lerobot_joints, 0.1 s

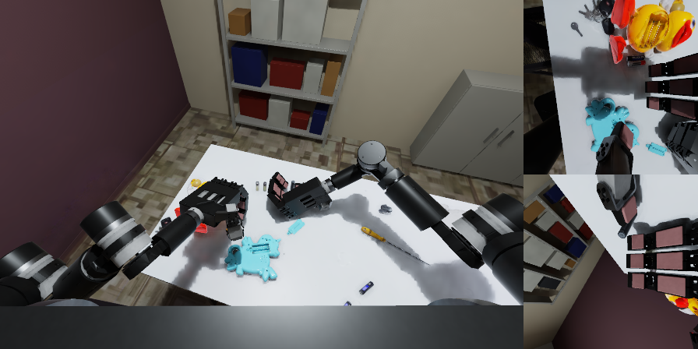R joints 155 -81 -142 -52 -74 -79 18, 639 -104 30, 31 15 -94, 13 97 20, 32, tips -23 93 159, -34 124 153, -38 145 129, -36 164 103. L joints 43 81 138 114 -8 -79 139, 429 83 101, -2 -87 -48, -72 -32 62, 76, tips -26 -97 158, -9 -176 184, -16 -198 159, -12 -215 128. Torso joints 13. Base. Camera 111 2 738, 64 0 -77, 0 -100 0
{"right_j1.pos": 155.2, "right_j2.pos": -81.3, "right_j3.pos": -142.1, "right_j4.pos": -51.5, "right_j5.pos": -74.5, "right_j6.pos": -78.5, "right_j7.pos": 18.4, "right_grip.pos": 28, "right_thumb_x.pos": -22.8, "right_thumb_y.pos": 93.0, "right_thumb_z.pos": 158.7, "right_index_x.pos": -34.2, "right_index_y.pos": 124.3, "right_index_z.pos": 153.2, "right_middle_x.pos": -38.1, "right_middle_y.pos": 145.2, "right_middle_z.pos": 129.4, "right_ring_x.pos": -36.3, "right_ring_y.pos": 163.8, "right_ring_z.pos": 103.3, "left_j1.pos": 43.0, "left_j2.pos": 81.0, "left_j3.pos": 137.7, "left_j4.pos": 114.0, "left_j5.pos": -8.1, "left_j6.pos": -79.0, "left_j7.pos": 139.3, "left_grip.pos": 62, "left_thumb_x.pos": -26.1, "left_thumb_y.pos": -97.1, "left_thumb_z.pos": 158.0, "left_index_x.pos": -8.7, "left_index_y.pos": -175.9, "left_index_z.pos": 183.7, "left_middle_x.pos": -15.9, "left_middle_y.pos": -198.3, "left_middle_z.pos": 159.0, "left_ring_x.pos": -12.2, "left_ring_y.pos": -214.7, "left_ring_z.pos": 127.8, "t1.pos": 12.5, "forward.pos": 0.0, "left.pos": 0.0, "turn_left.pos": 0.0}

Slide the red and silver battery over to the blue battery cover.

{"right_j1.pos": 155.1, "right_j2.pos": -81.2, "right_j3.pos": -142.1, "right_j4.pos": -51.8, "right_j5.pos": -74.5, "right_j6.pos": -78.5, "right_j7.pos": 18.6, "right_grip.pos": 26, "right_thumb_x.pos": -23.0, "right_thumb_y.pos": 93.1, "right_thumb_z.pos": 158.5, "right_index_x.pos": -34.4, "right_index_y.pos": 122.4, "right_index_z.pos": 151.5, "right_middle_x.pos": -38.7, "right_middle_y.pos": 143.5, "right_middle_z.pos": 128.0, "right_ring_x.pos": -36.8, "right_ring_y.pos": 162.1, "right_ring_z.pos": 101.9, "left_j1.pos": 43.8, "left_j2.pos": 75.6, "left_j3.pos": 137.6, "left_j4.pos": 116.5, "left_j5.pos": -12.0, "left_j6.pos": -75.9, "left_j7.pos": 139.8, "left_grip.pos": 62, "left_thumb_x.pos": -25.6, "left_thumb_y.pos": -97.5, "left_thumb_z.pos": 157.3, "left_index_x.pos": -8.6, "left_index_y.pos": -175.9, "left_index_z.pos": 183.7, "left_middle_x.pos": -15.1, "left_middle_y.pos": -199.1, "left_middle_z.pos": 159.4, "left_ring_x.pos": -12.0, "left_ring_y.pos": -214.5, "left_ring_z.pos": 127.7, "t1.pos": 12.5, "forward.pos": 0.0, "left.pos": 0.0, "turn_left.pos": 0.0}
